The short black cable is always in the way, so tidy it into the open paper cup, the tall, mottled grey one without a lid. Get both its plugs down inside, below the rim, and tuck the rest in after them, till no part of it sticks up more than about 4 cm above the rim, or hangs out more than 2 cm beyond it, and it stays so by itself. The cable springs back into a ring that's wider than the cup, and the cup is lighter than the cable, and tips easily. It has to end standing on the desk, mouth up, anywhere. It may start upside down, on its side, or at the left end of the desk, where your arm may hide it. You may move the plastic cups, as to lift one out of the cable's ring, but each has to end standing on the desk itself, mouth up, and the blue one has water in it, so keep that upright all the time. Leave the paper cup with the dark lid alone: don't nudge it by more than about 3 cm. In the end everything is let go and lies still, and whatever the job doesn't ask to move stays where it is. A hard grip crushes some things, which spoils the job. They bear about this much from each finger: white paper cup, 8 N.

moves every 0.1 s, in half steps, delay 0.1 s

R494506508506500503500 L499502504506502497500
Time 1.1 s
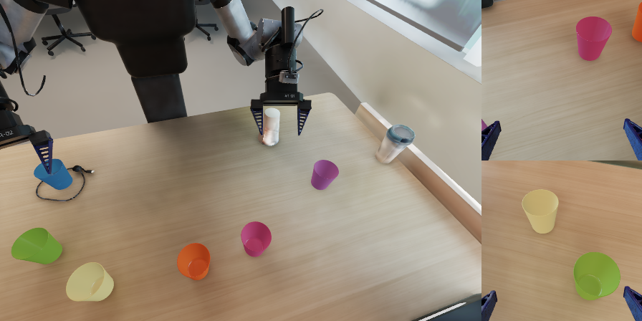C550 R382604319542559431415499447104e323576421 L532605362500557418400501500103e514592473

R488510517511500506500 L498504510511502495500
R480518531520502512500 L497506517521504490500
R472524543528502517500 L494510523530508485500
R471526550532502519500 L494508523531508484500
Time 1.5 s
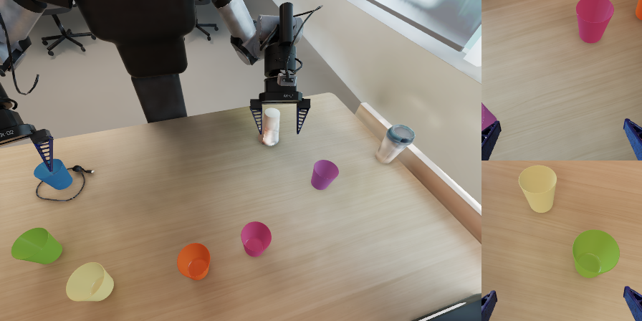C550 R379608324538570439415500448104e321572418 L532607366502567426400505502103e519590471

R472528549531502518500 L494510523531508484500
R472528549531502518500 L492510524531508484500
R468530550532502519500 L494510525534508484500
R467528549532502519495 L495510524534508484500e557440461
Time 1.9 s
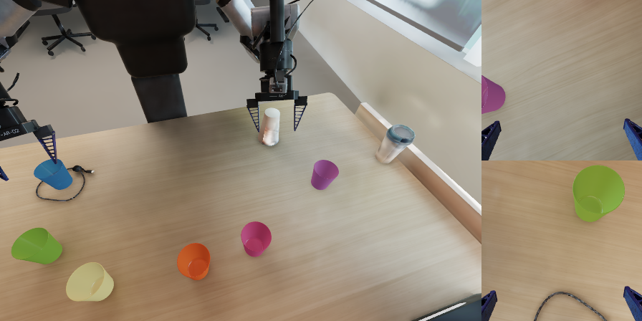C550 R372614335526586457414501449104e318566412 L531610371507583444402515510103e527583463

R467530549532502519495 L497510523533508485500e556434463
R468530547532502519495 L497514528534508484500
R469530549532504519500 L495512527534508484500
R469528549532504519500e496458465 L497510525533508485500e531436451
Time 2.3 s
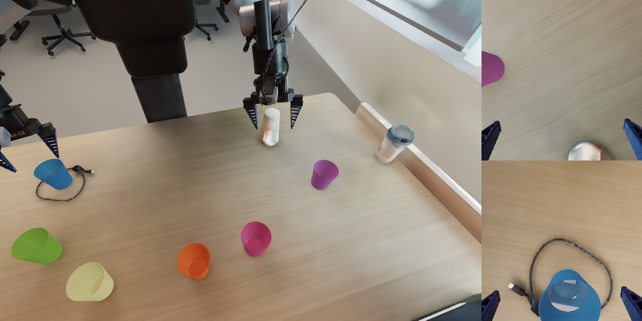C550 R366619344515596476413501451099e319562407 L530612376513592463404522519103e535574455

R468528550531502518500e496452465 L497510525534508486500e539416454
R470522535522502515500 L501510527536508488500
R483516525515502510500 L500510525536508488500
R493506510508500506500e499472484 L498510527536508491500
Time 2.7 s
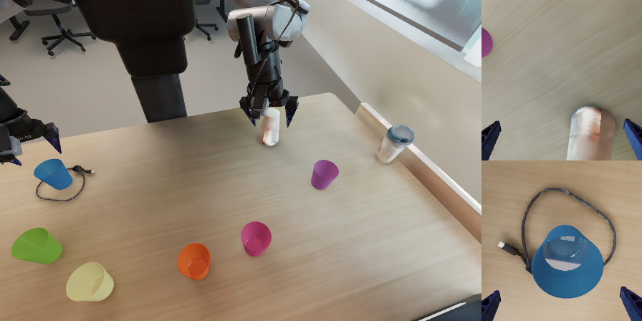C550 R360625354502600496412500453098e319556401 L528615382520597486408524531103e541560445

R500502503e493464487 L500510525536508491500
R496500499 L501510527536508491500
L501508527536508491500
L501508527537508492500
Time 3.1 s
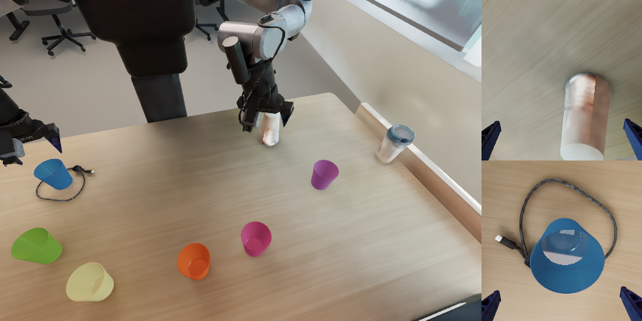C550 R359626356500600500412500453098e318551398 L527617388526596510411519542103e540550433

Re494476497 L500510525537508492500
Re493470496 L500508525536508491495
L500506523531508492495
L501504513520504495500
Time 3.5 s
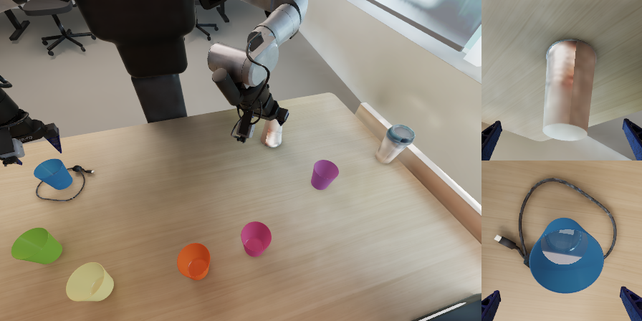C550 R359626356500600500412500453098e318548398 L526620395533587536416510553101e533543421

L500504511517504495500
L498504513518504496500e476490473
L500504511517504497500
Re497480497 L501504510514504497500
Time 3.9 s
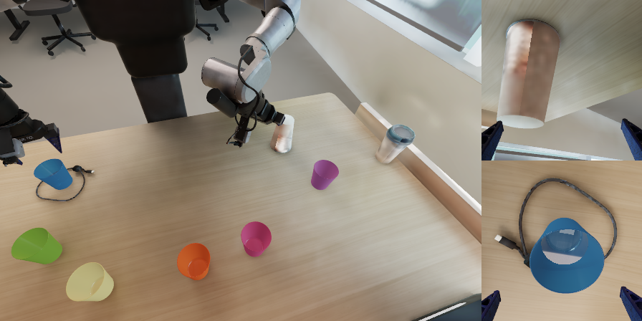C550 R359626356500600500412500453098e318548397 L526621397536581546418505556099e528542415

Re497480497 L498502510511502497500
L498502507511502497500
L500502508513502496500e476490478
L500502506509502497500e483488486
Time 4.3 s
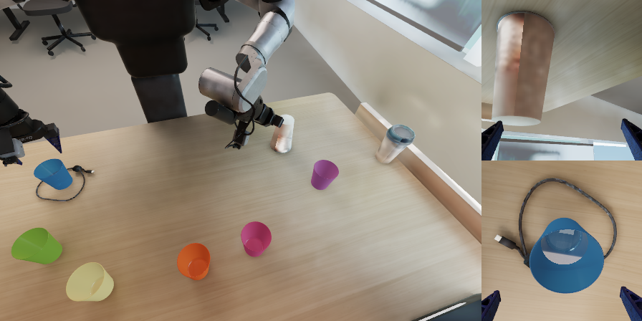C550 R359626356500600500412500453098e318546397 L526621400538576553419501558099e525542411

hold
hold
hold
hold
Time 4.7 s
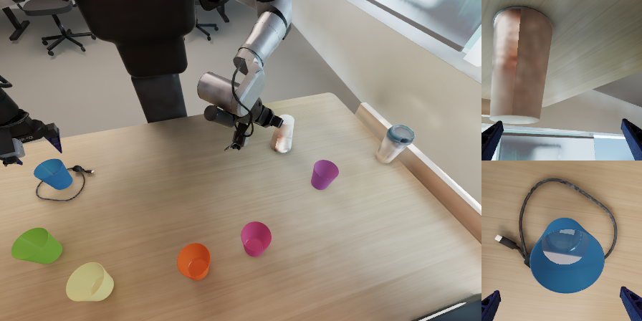C550 R359626356500600500412500453098e317546397 L526621400540574554419500559099e523541410

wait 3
R497514497 L513506496
R494526497 L528512492
R492542500500500500495 L547522488
R490550501501500499495 L558530488e492500494
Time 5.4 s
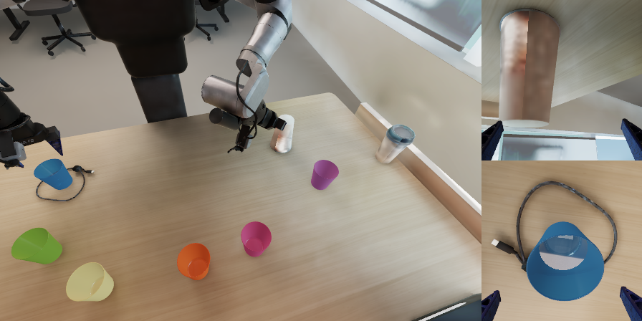C550 R359629355500600499412500452097e318547397 L530623398540574554420500559099e522541410

R491542503 L548526492e490496493
R494540503501502501495 L545528501
R497546503501502501495 L542542515
R499540504501500499495 L538548530500498500495
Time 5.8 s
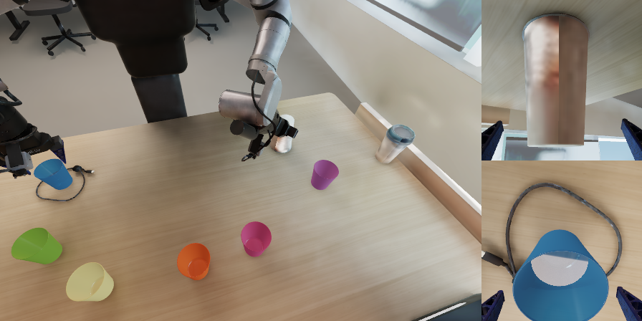C550 R358637354500600500412500453091e319551398 L539630397539575554419500559099e522543409

R496528504 L529544536500498500495
R497514503 L525538534501500499495
R499506504 L521536530501500499495
R499504501 L517526523500498500495
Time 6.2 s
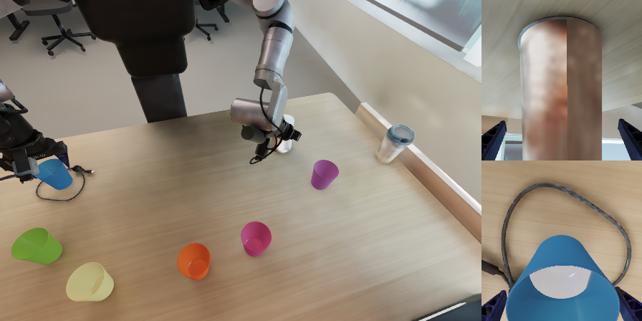C550 R358642355501600500412501452088e319554398 L545639403539575554419500559093e524547412

R499502501 L514518517500498500495
R499502501501500501495 L508508509501500499495
R499502501501500501495 L503502506501500499495
R500502500500500500495 L500500503500500500495
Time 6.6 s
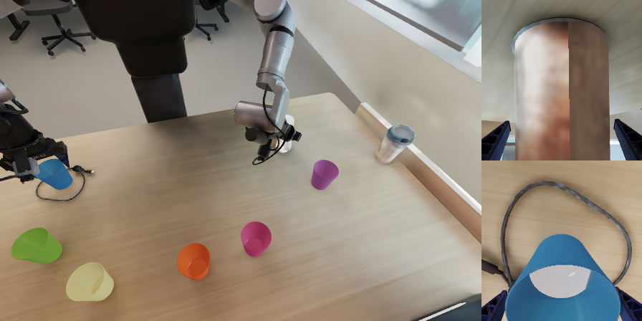C550 R358642355501600500412501452085e319554398 L547642405539574554419500559087e525549413

R497500500499500501495 L503500503500500500495
R497500500500500500495 L504500501499500499495
R499500501500500500495 L501500501499500499495
R500500500500502500495 L500500503500500500495
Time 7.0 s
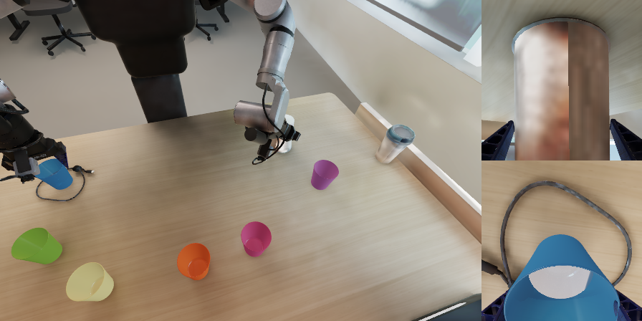C550 R358642355501600500412501452079e319554398 L547642406540575554419500559080e525549414

R500500500500502500495 L501500501500500500495
R500500500500500500495 L501500501500500500495
R500500500500500500495 L500500500500500500495
R500500500500500500508 L500500500500500500495
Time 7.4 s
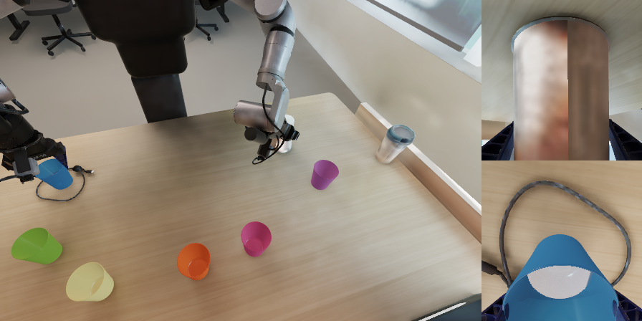C550 R358642355500600500412500453078e319554398 L547642406539575554419500559074e525548414

L500500500500500500495
L500500500500500500495
L500500500500500500495
L500500500500500500495
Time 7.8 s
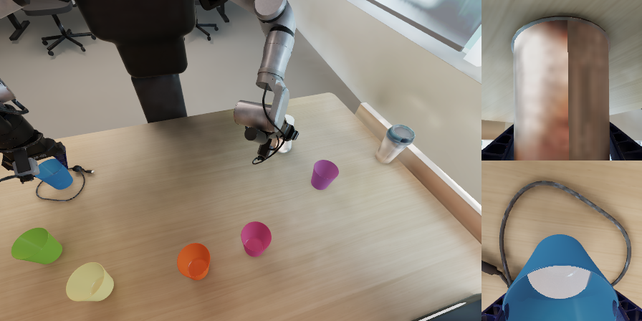C550 R358642355500600500412500453078e319554398 L547642406539575554419500559069e525548414

L500500500500500500495
L500500500500500500508
R499490501 L500482500
R500482503 L500464500
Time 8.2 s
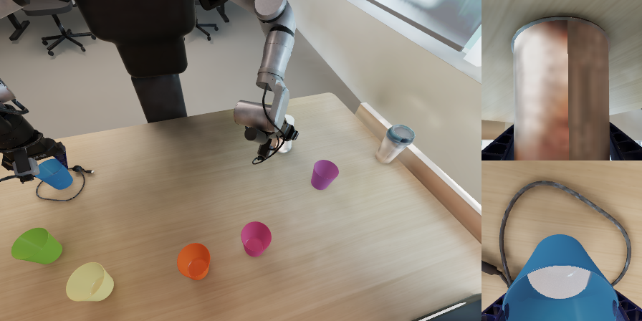C550 R358642355501600500412501453078e319553398 L547641406540574554419500559068e526548414

R497466506 L483466488489498505500
R496456510 L465478481479498512500
R488460522 L454490478471498516500
R482470536 L447500476467498518500
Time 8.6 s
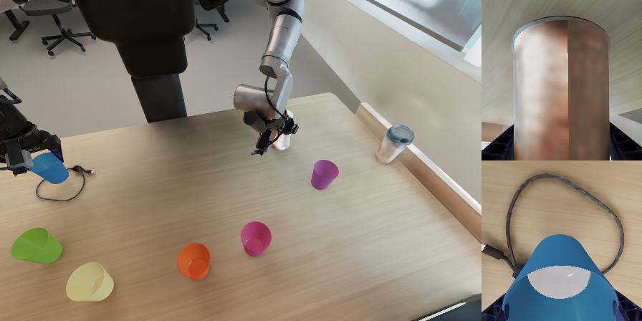C550 R357635357501600500412501453078e317548400 L543636404535582546418502557068e531541418

R476486553 L447502476469498519500
R473496562 L450502476469498519500e534484547
R482500545 L471500487480500511500e523496533
R481500543 L466502491481500512500
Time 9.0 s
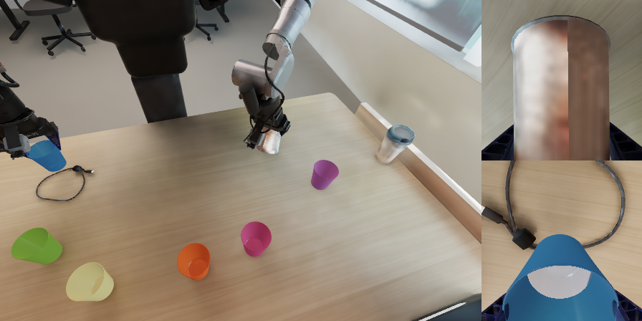C550 R352632366501600500412500453078e312539405 L534636399524593528417505555068e538535425

R475498555 L457504481473498515500
R479500548 L469502488480498511500
R484506544e495466518 L468502489481498512500
R479512548e498454516 L457504481471496516500
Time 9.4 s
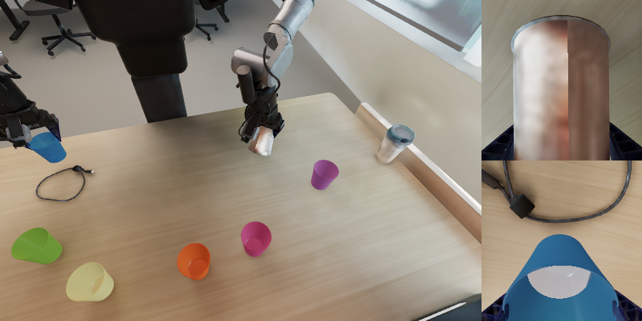C550 R348633376501600500412500453078e309528410 L527637396514598512416506553068e542533433

R479528545 L448504481469498519500
R487540532 L447504482469498519500
R497540520 L449502482467496518500
R498532507 L448502483470498518500
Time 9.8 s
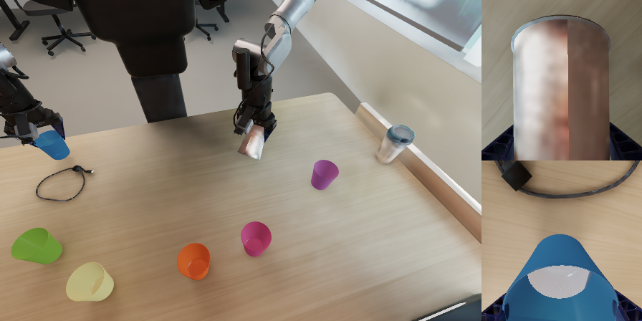C550 R345639383500600500412500453078e308527414 L517638391502599488413507549068e546532441

R499520501 L447504485470498518500
R500510500 L447504482469498519500
R500504497500500500520 L448504486470498521500
R501502499500500500520 L449504485469496519500
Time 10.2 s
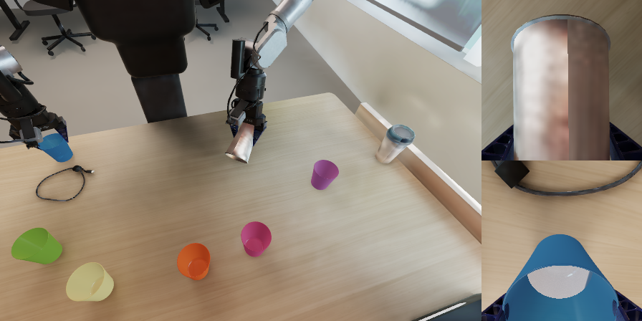C550 R344642383500600500412500453082e308532415 L507638385489593464412508546068e548533448

R500500500500500500513 L451510486471496519500e505544540
L451516489471498519500
R500484500 L455524488470498521500
R500466500 L458532494471498522500
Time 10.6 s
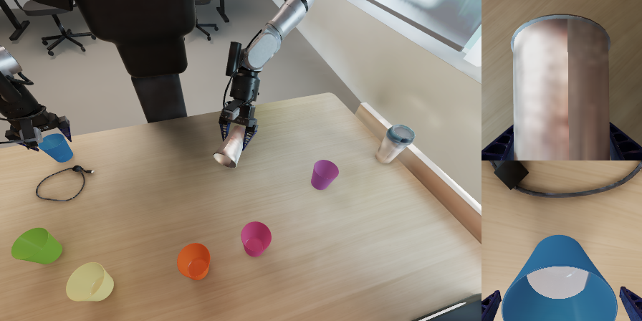C550 R344642383500600500412500453098e308531415 L497640381478579443410506543068e548543457

R500450486500498500495 L466538494473496521500
R500442475500498500495 L469542494474496522500
R498468449499498501495 L482538495483496517500
R500496434499498501495 L497534500493496507500
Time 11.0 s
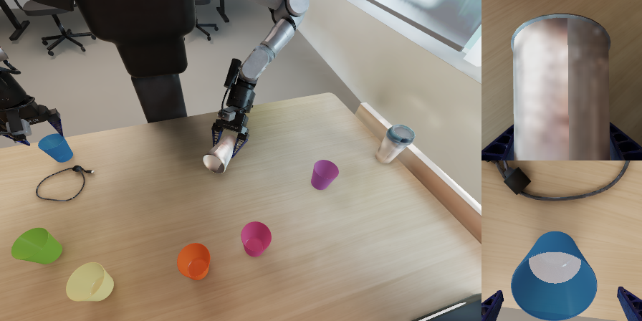C550 R344632380500600500412500452093e310521411 L489646379468562428409501542068e544559468

R504506432499500499495 L499524496494498503500
R504506429499500499495 L497516497
R500506428500500500495 L500512500
R503506428499498499495 L499508499
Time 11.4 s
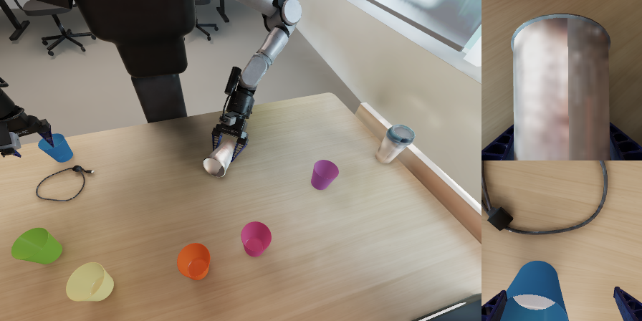C550 R344633366500600501413500451087e310534408 L488651378468559426409501541068e540566473

R501514432499498499495 L499506499500500503530
R500524434500500500495 L499502499500500503530
R500522445500500500495 L500500500500498500519
R501524460499500501495
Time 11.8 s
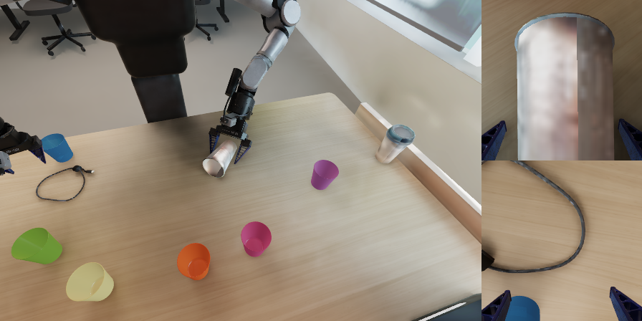C550 R344636353501600500413501450081e314545402 L489652378467558426409500541096e540567473

R499528470499500501495
R502518484500500500495 L497500497506500497500
R499504493500500500495 L497502494511500495500
R499500499500500500495 L496496487519502490500
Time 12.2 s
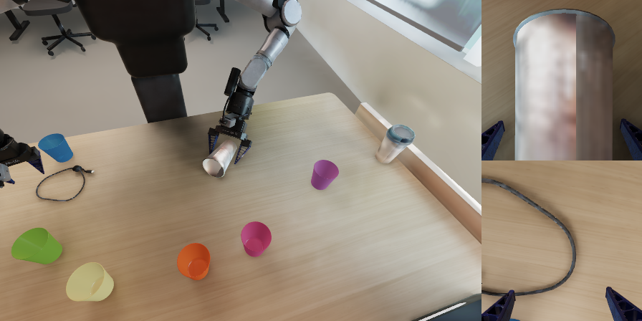C550 R344640348500600500413500450074e318550399 L488652378469561427408500540098e541565469

R500500500500500500495 L493498487527502488500
R500500500500500500495 L492494480529502484500
R500500500500500500495 L492494483530502485500
R501500501500500500495 L490494481530504485500
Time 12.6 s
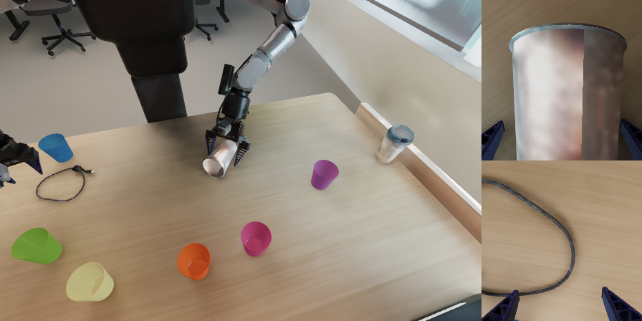C550 R344640348500600500413500450068e318550399 L488653376475577442408499539098e544557451

R501500501500500500495 L492494480529504484500
R500500500500500500495 L495496480529502484500
R500500500500500500495 L496496482530500485500
R500500500500500500495 L498496480529500486500e463488433
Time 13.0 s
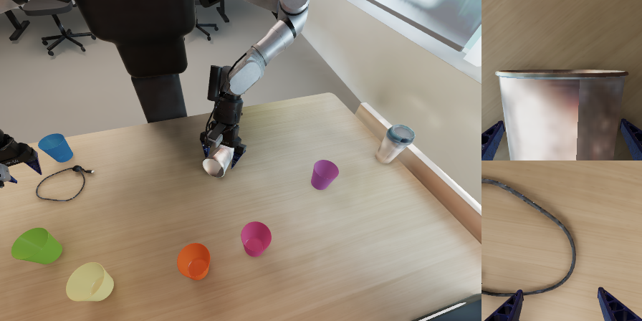C550 R344640348500600500413500450061e318550399 L485653374483591462408499540098e539550432

R500500500500500500495 L500496480526502486500e463496444
R500500500500500500495 L500498486516500490500
R500500500500500500495 L500496486514500492500
R500500500500500500495 L499500493521500490500
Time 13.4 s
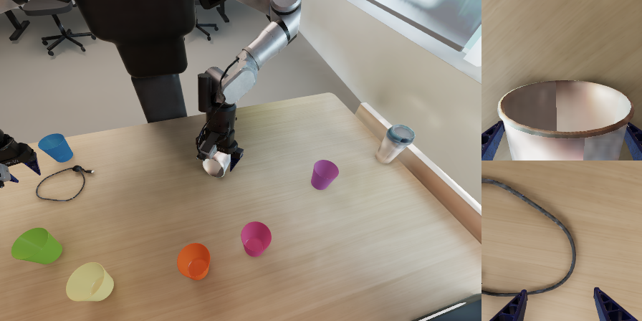C550 R344641348500600500413500450055e318550399 L485652371490597478408500540098e532549421

R500500500500500500495 L497498486520500489500
R500500500500500500495 L500498489516500490500
R500500500500500500495 L502498490511500492500
R500500500500500500495 L503498494507500496500
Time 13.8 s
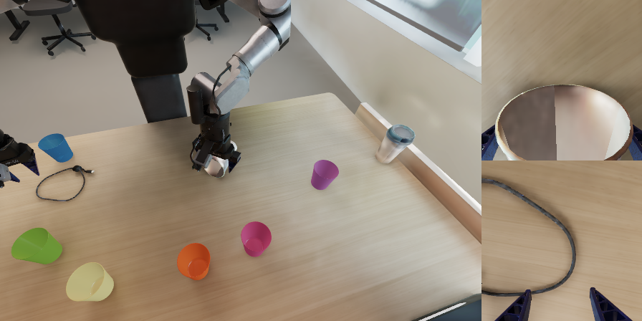C550 R344641348500600500413500450048e318550399 L484652370496600491409500540098e526549414

R500500500500500500495
R500500500500500500495
R500500500500500500495
R500500500500500500495
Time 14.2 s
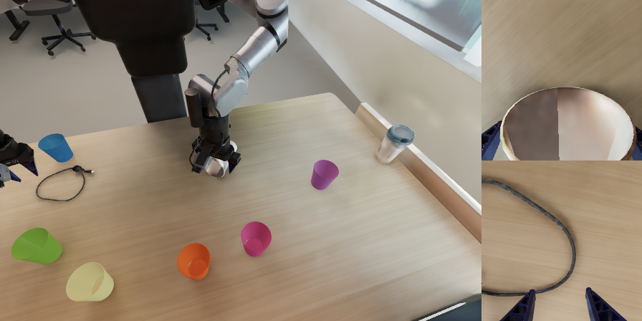C550 R344641348500600500413500450042e318550399 L484652369497600493408500540098e524549413

R500500500500500500495
R500500500500500500495
R500500500500500500495
R500500500500500500495
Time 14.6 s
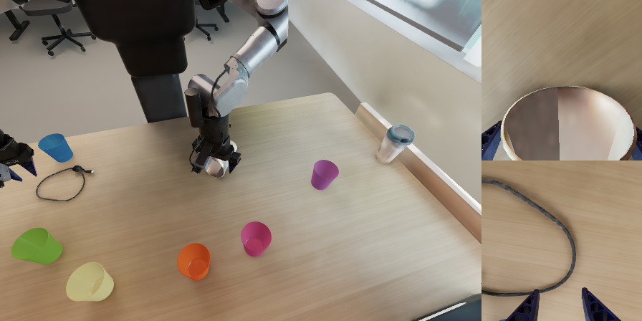C550 R344641348500600500413500450036e318550399 L485652369497600493408500540098e524549413

R500500500500500500495
R500500500500500500495
hold
hold
